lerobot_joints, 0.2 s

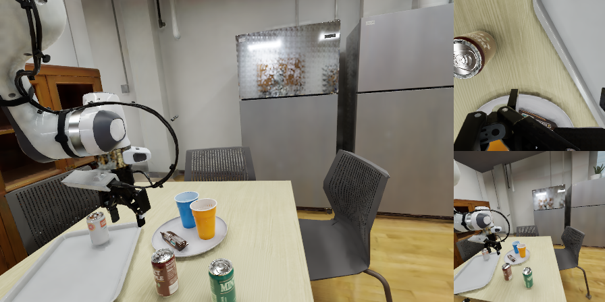R joints -2 9 16 -143 -8 153 24, 464 124 161, 3 0 -100, 9 100 0, 86. Camera -16 -327 485, 93 30 -24, 28 -96 -8
{"j1.pos": -1.9, "j2.pos": 9.5, "j3.pos": 16.0, "j4.pos": -142.7, "j5.pos": -7.6, "j6.pos": 152.6, "j7.pos": 23.6, "grip.pos": 99}

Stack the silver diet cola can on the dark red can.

{"j1.pos": 1.4, "j2.pos": 15.0, "j3.pos": 16.5, "j4.pos": -134.9, "j5.pos": -9.2, "j6.pos": 148.5, "j7.pos": 28.5, "grip.pos": 100}
